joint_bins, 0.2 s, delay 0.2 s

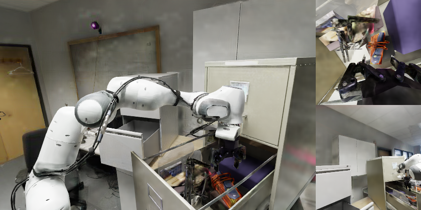R joints -15 25 -37 -84 14 103 82, 472 -472 332, -2 1 -100, 70 -71 -2, 88. Camera -150 -576 768, 80 55 -25, 56 -83 -4

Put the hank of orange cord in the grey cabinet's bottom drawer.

128 128 129 127 127 129 128 255
